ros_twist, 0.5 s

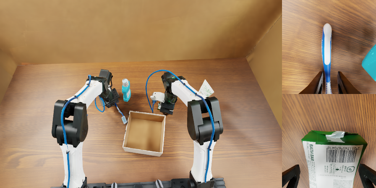R 397 -179 21, -3 -1 -100, 94 -33 -2, 80. L 434 118 24, 5 -25 -97, 42 -88 24, 20. Camera 26 -2 854, 49 -3 -87, -5 -100 1

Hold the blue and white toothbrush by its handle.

right_twist: {linear: {x: 0.000, y: 0.000, z: 0.000}, angular: {x: 0.00, y: 0.00, z: 0.00}}
right_gripper: {position: 0.079}
left_twist: {linear: {x: -0.001, y: 0.000, z: 0.001}, angular: {x: 0.00, y: 0.00, z: 0.00}}
left_gripper: {position: 0.020}
